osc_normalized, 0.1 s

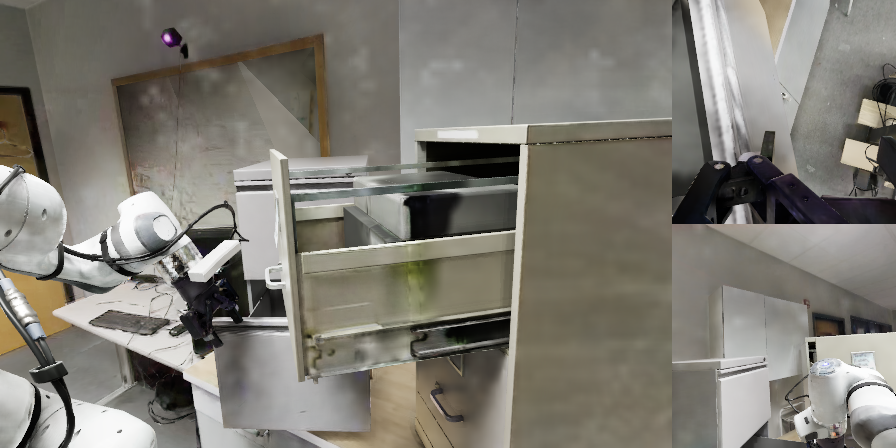R 359 85 353, 27 -35 -90, -95 -24 -19, 77. Camera -166 -561 772, 81 54 -23, 55 -84 -5

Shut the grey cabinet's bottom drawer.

[-0.008, 0.013, -0.082, 0.013, -0.022, -0.027, -0.77]
